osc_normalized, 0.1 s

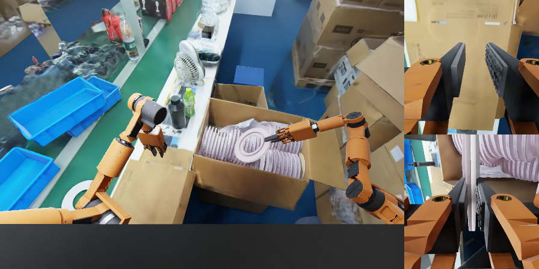R 563 -312 189, 15 73 -67, -13 -65 -75, 8. L 474 182 216, 7 0 -100, -18 -98 -1, 22. Base. Camera 59 0 924, 59 0 -81, 0 -100 0

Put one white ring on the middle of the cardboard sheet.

[-0.091, 0.092, -0.045, 0.158, -0.015, 0.004, 1.00, -0.041, -0.095, 0.017, 0.014, 0.040, -0.013, 0.34, 0.000, 0.000, 0.000]
